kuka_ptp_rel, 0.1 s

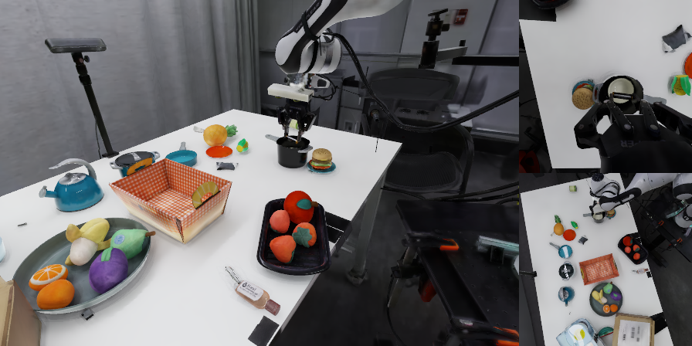R joints -31 40 -18 -93 24 131 55, 492 -495 104, 9 4 -100, 90 -43 6, 46. Camera 487 398 459, 12 -86 -49, -99 -13 -2

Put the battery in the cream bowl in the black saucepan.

PTP_REL {A1 -0.07, A2 0.35, A3 0.11, A4 -0.06, A5 0.35, A6 0.49, A7 0.27}
GRIP(5.8)
